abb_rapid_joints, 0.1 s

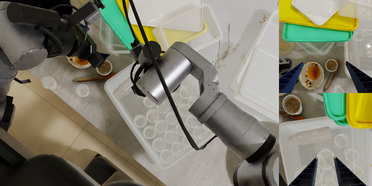R joints -91 -14 73 -78 -76 74 -72, 350 134 93, 11 24 -96, 92 -39 0, 40. L joints -3 38 27 -139 52 102 87, 340 326 166, 55 -13 -82, -25 -97 -2, 103. Camera 173 41 821, 18 14 -97, 61 -80 0
T_ROB_R: MoveAbsJ [-91.4,-14.1,73.4,-78.1,-75.5,74.0,-72.1], vmax, fine, tool0;
T_ROB_R: g_MoveTo 39.7;
T_ROB_L: MoveAbsJ [-2.5,38.0,26.9,-139.5,52.3,102.0,86.7], vmax, fine, tool0;
T_ROB_L: g_MoveTo 103.4;

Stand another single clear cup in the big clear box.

T_ROB_R: MoveAbsJ [-91.1,-13.3,73.8,-76.9,-75.2,73.5,-72.4], vmax, fine, tool0;
T_ROB_R: g_MoveTo 36.0;
